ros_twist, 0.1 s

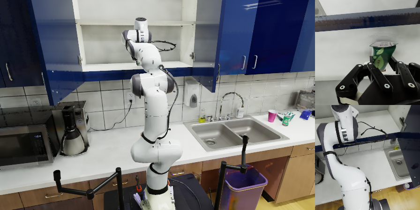R 670 -50 682, 54 -5 -84, 8 100 0, 43. Camera -732 202 886, 90 -25 -36, -27 -96 0

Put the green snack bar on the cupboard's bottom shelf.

twist: {linear: {x: 0.001, y: 0.001, z: -0.016}, angular: {x: 0.00, y: 0.00, z: 0.00}}
gripper: {position: 0.003}
